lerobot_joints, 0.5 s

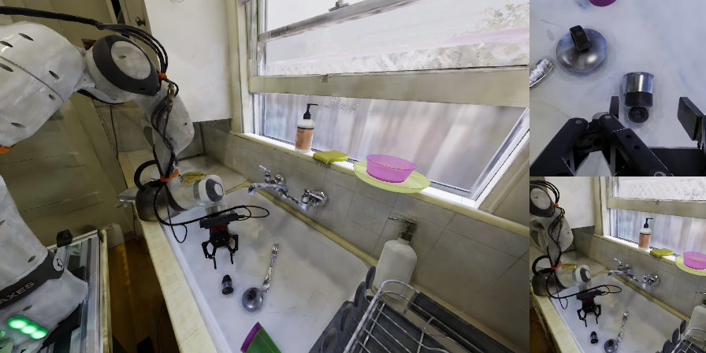R joints 31 51 -19 -125 -33 142 -21, 393 -51 -94, -25 -64 -73, -93 38 -1, 58. Camera 238 -462 500, 58 67 -46, 76 -65 1
{"j1.pos": 30.8, "j2.pos": 50.7, "j3.pos": -19.1, "j4.pos": -124.6, "j5.pos": -32.9, "j6.pos": 142.2, "j7.pos": -21.2, "grip.pos": 66}

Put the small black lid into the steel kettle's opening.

{"j1.pos": 30.3, "j2.pos": 51.8, "j3.pos": -18.2, "j4.pos": -123.4, "j5.pos": -32.4, "j6.pos": 142.5, "j7.pos": -21.7, "grip.pos": 66}
